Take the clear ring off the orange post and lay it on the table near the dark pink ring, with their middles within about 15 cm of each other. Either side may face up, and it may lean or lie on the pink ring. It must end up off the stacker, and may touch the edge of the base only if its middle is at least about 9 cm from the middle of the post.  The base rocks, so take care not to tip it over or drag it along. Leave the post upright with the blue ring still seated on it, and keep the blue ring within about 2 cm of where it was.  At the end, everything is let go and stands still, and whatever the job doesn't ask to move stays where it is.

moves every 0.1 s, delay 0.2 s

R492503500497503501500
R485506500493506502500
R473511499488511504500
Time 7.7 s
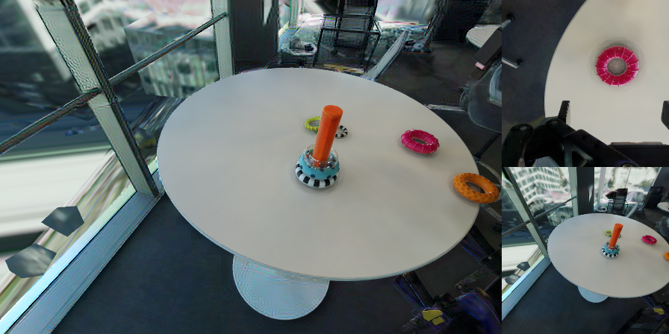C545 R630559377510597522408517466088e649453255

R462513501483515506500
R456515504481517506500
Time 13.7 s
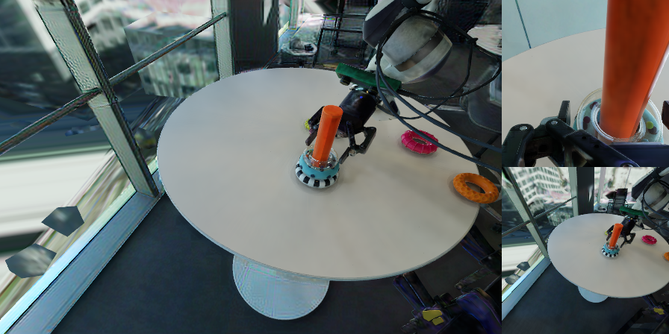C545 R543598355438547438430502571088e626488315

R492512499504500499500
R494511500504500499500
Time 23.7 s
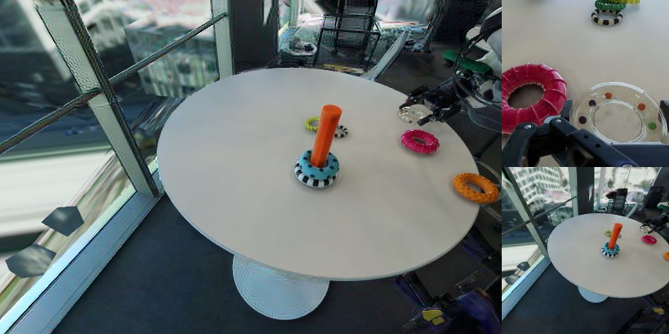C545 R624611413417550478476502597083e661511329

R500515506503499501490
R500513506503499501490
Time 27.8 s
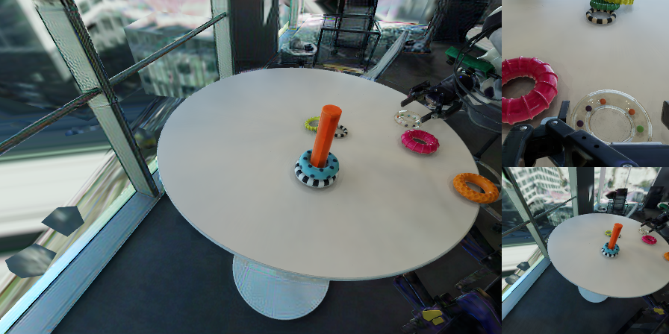C545 R627606417416550479475498597088e663512329

R521466501
R514479499
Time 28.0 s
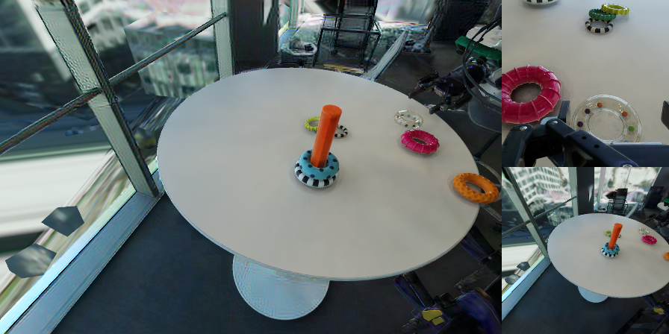C545 R631598418416550479475498597088e664510328

R507492498
R504500497
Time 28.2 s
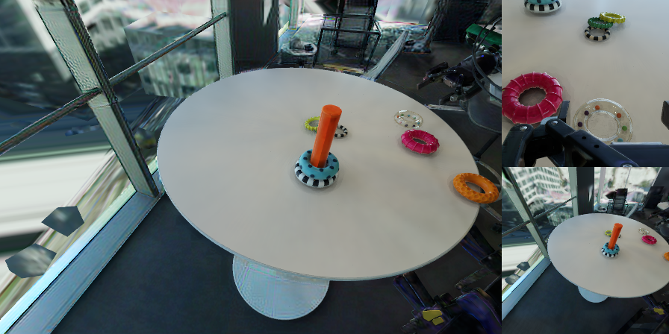C545 R634593418416550480476498597088e665508327

R502503497
R503503497
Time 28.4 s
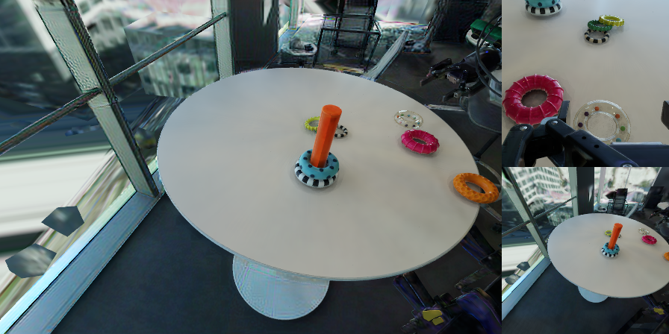C545 R634592418416550480475498597088e665508327

R502503497
R502502498
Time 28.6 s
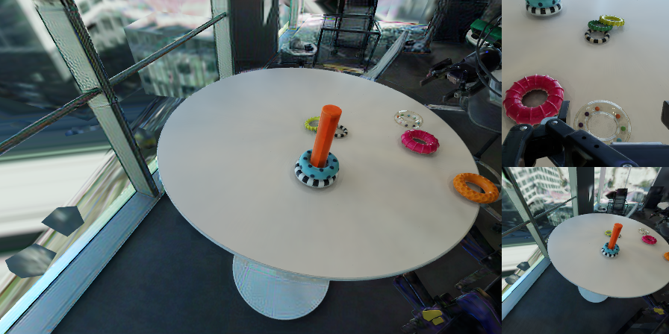C545 R634592418416550479475499597088e665508327

R502501500
R501501501
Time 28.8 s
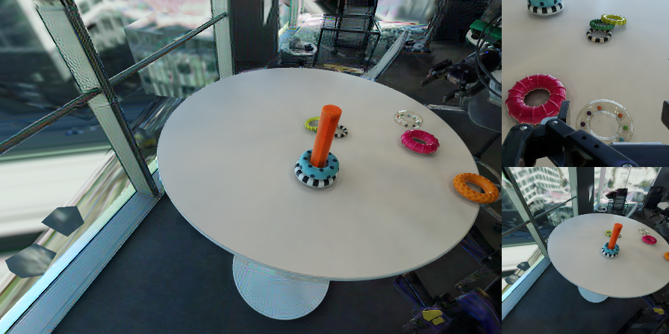C545 R635592418416551479475500597088e665508327

hold
hold
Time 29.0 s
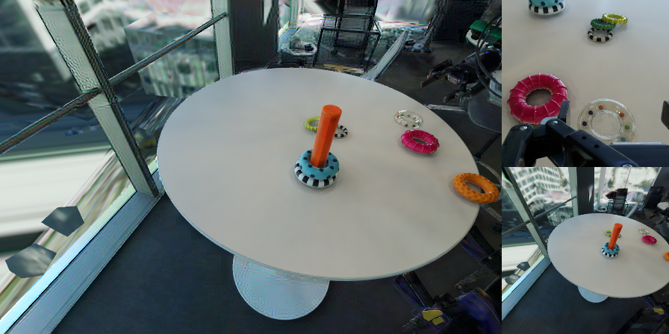C545 R635593417417551478475500597088e666508327

hold
hold
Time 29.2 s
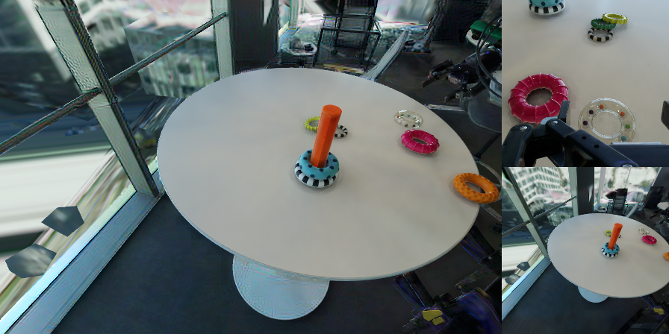C545 R635593417416551478475500597088e666508327

hold
hold
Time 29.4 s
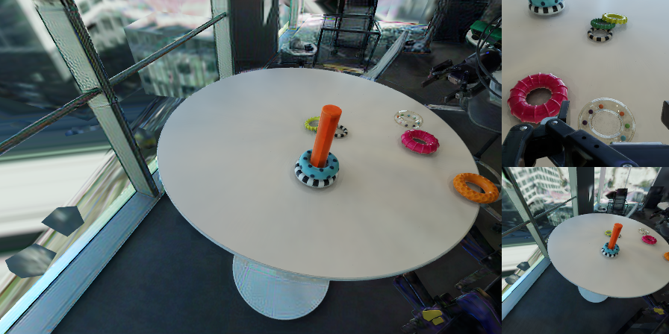C545 R635593418416550478475500597088e666508327

hold
hold
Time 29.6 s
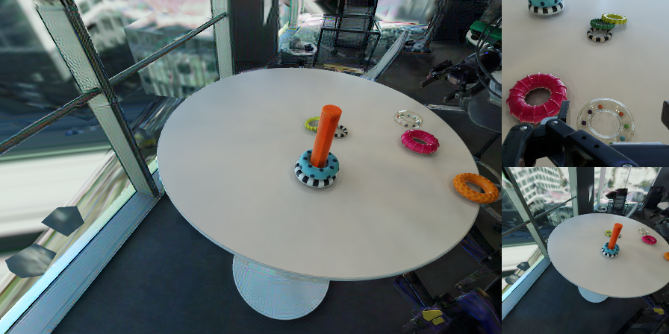C545 R635593418416550478475500597088e666508327

hold
hold
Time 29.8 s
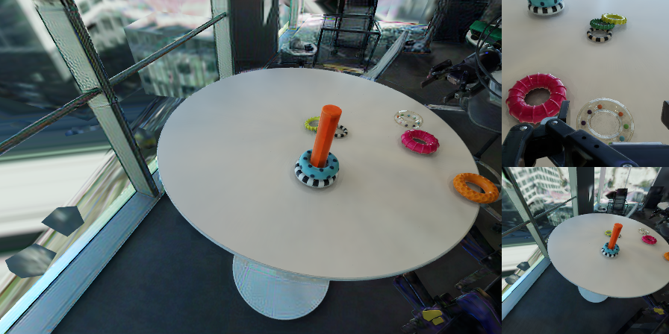C545 R635593418416550478475500597088e666509327

hold
hold
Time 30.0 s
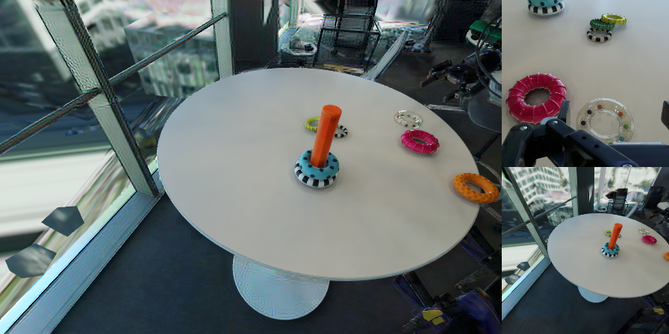C545 R635593418416550478475500597088e666509327

hold
hold
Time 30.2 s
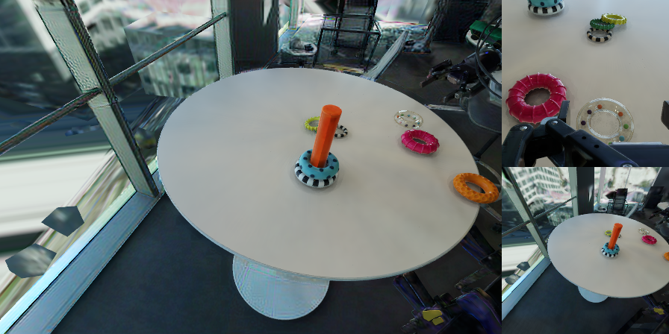C545 R635593418416550478475500597088e666509327

hold
hold
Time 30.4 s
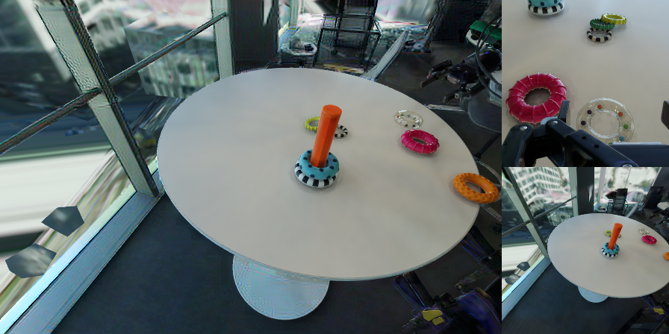C545 R635593418416550478475500597088e666509327

hold
hold
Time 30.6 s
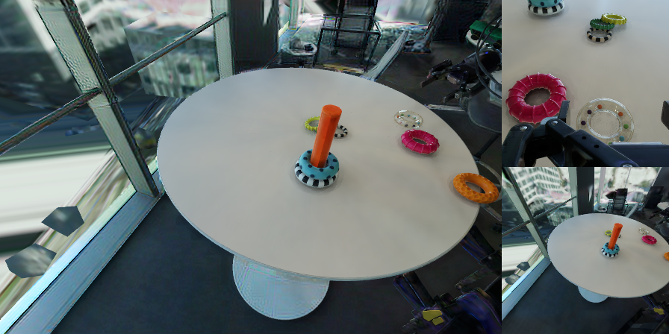C545 R635593418416550478475500597088e666509327

hold
hold
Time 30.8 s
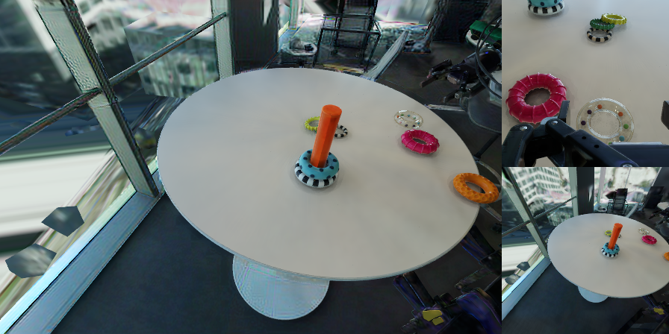C545 R635593418416550478475500597088e666509327

done
